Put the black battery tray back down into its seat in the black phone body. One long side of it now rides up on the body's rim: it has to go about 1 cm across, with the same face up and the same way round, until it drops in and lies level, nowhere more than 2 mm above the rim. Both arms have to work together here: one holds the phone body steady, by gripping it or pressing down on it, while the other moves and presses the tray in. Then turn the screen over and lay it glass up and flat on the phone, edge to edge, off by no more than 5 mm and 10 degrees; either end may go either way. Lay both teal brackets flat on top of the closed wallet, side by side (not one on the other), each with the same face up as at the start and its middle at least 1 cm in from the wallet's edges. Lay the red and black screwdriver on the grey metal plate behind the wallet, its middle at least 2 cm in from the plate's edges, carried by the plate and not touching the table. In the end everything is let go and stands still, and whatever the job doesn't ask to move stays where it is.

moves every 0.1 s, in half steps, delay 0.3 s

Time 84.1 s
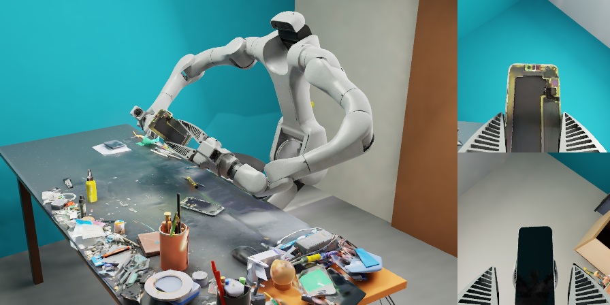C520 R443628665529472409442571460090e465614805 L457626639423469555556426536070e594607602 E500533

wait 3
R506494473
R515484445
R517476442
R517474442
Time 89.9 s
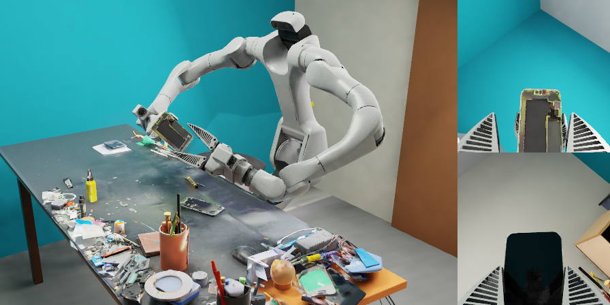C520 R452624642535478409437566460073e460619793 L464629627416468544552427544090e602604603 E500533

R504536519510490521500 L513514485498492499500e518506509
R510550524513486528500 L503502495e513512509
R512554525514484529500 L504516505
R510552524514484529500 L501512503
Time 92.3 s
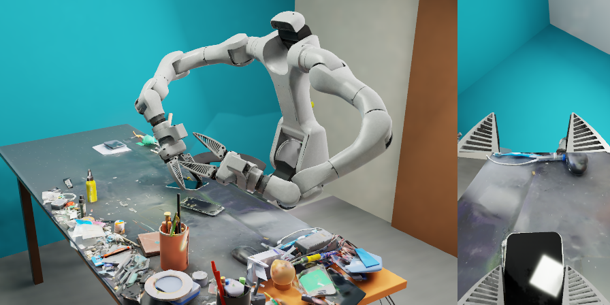C520 R469688669547582467438504421073e449608779 L469633619411468534546427550090e610609609 E500533

R512524501505492511500
R513522502504494508500
R509516501503494507500
R506514502503496507500
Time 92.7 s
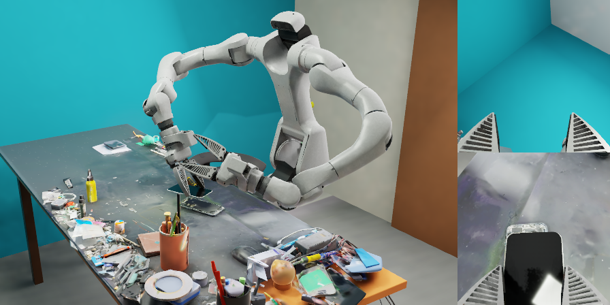C520 R472694670540588476446501416073e448609775 L470634619411468534545426550090e611610609 E500533

R504512501 Le507510507
R504512501502498504500 Le507512507
R503512502502496504500e493488488 L499504502
R506512502502496504500e493486488
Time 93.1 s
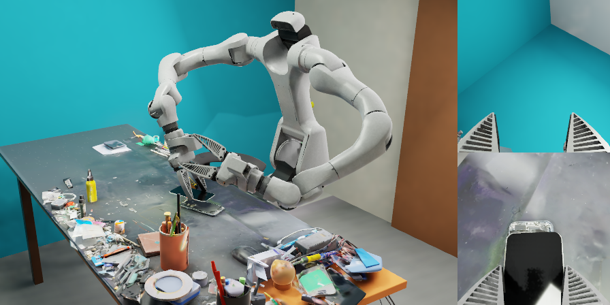C520 R474697670537590478449500414073e448609773 L470634618411468534545427550090e611610609 E500533

R502504497
R501502498
hold
hold
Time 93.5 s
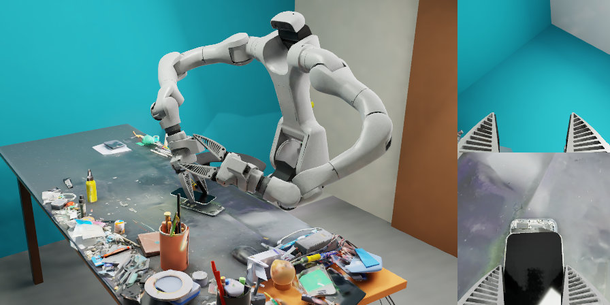C520 R475699671535591480451500413073e448608771 L469634619411469534545426550090e612611610 E500533

hold
hold
R513510495502500501500
R523516487
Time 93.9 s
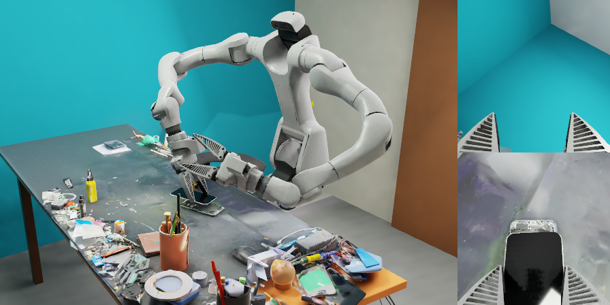C520 R475700670535591480451500413073e448608771 L469634619411468534545426550090e612612610 E500533

R527518485
R523516491
R516514494
R512514496
R509514497
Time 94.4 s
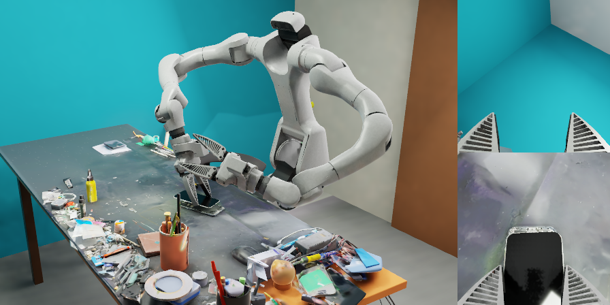C520 R479702668535592481451500413073e448609768 L469634619411468534545426550090e612612610 E500533

R507512497
R504510498
R503512499
R503514499
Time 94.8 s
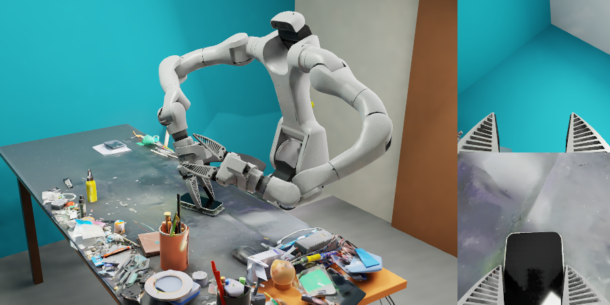C520 R481704667535592481451500413073e448611766 L469634619411468534545426550090e612612610 E500533

R503514499
R502510501
R499506502
hold
